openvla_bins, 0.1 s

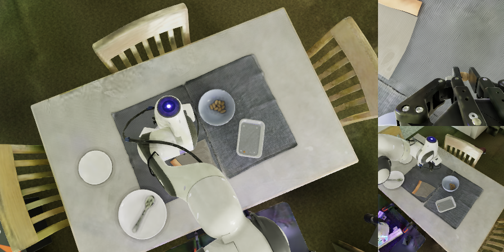R -82 9 1212, -7 19 98, -86 -50 3, 19. Camera 1294, 0 -14 -99

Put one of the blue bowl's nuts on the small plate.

108 138 129 128 129 132 1
